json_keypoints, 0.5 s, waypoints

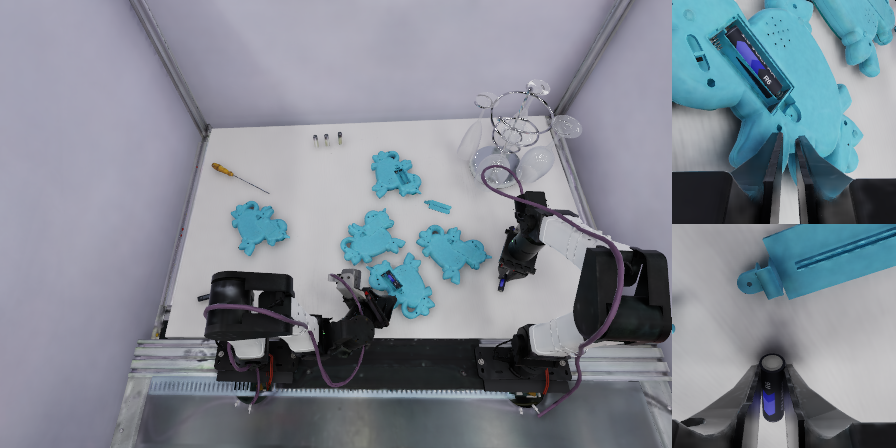R 214 -307 19, 9 -5 -99, -38 -92 1, 13. L 136 -10 46, 81 -52 -29, -21 -71 67, 8. Camera -152 50 934, 48 8 -87, 4 -100 -6
{"right": {"points": [202.8, -301.2, 138.3, 220.3, -291.3, 18.9, 207.6, -322.0, 19.1]}, "left": {"points": [39.2, 51.9, 80.7, 133.0, -20.0, 55.5, 139.0, 0.0, 36.6]}}

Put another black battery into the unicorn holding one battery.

{"right": {"points": [185.4, -195.9, 201.6, 220.9, -185.3, 87.0, 220.5, -205.3, 86.8]}, "left": {"points": [37.6, 63.6, 63.5, 128.9, -7.3, 28.3, 135.4, 15.3, 11.6]}}
